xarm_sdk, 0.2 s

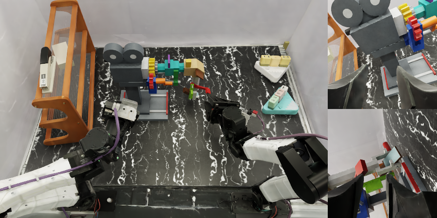R 352 -142 123, 95 13 -30, -32 16 -94, 34. L 247 153 279, 98 -17 7, -13 -93 -35, 43. Camera -172 -4 921, 52 4 -85, 2 -100 -4
right.set_servo_cartesian([351.6, -142.0, 122.9, -107.8, 10.8, -85.7])
right.set_gripper_position(334)
left.set_servo_cartesian([246.8, 153.2, 278.8, -78.1, -69.0, -110.9])
left.set_gripper_position(416)

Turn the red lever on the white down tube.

right.set_servo_cartesian([357.5, -142.3, 135.5, -105.6, 11.9, -85.8])
right.set_gripper_position(327)
left.set_servo_cartesian([247.4, 149.0, 274.7, -79.3, -68.3, -110.3])
left.set_gripper_position(422)
